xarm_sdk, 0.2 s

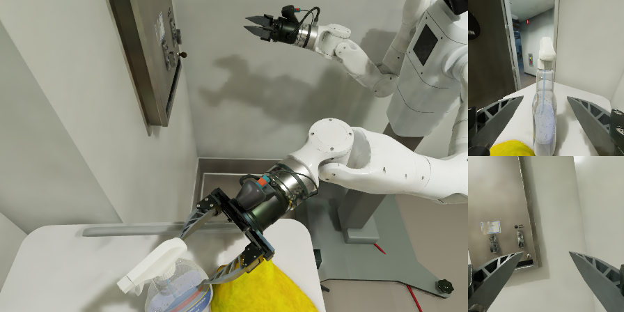R 582 -154 146, 98 -8 16, -5 -99 -16, 79. L 661 643 174, 76 62 -18, 63 -78 0, 78. Camera 598 825 651, 2 -63 -77, -100 -4 0
right.set_servo_cartesian([582.2, -153.6, 145.5, -44.1, -76.8, -139.7])
right.set_gripper_position(850)
left.set_servo_cartesian([660.6, 643.5, 173.8, -179.4, -79.8, 38.5])
left.set_gripper_position(836)

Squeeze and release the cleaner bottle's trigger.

left.set_servo_cartesian([660.2, 643.2, 176.6, -180.5, -80.1, 39.6])
left.set_gripper_position(847)
